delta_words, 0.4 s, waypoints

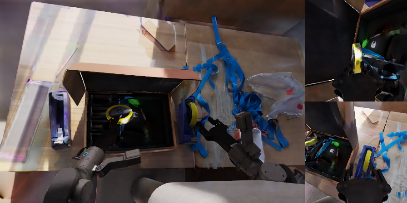R 341 645 147, -35 61 72, 92 6 40, 43. L 26 694 144, 40 48 78, 22 78 -59, 19. Camera 856, 21 93 31, 98 -22 0

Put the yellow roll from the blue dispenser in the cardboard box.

R down 39 near 10 tipnear 6 cw 17 tipright 4 open 1 L right 97 down 19 away 36 tipaway 9 cw 24 tipleft 17 close 19
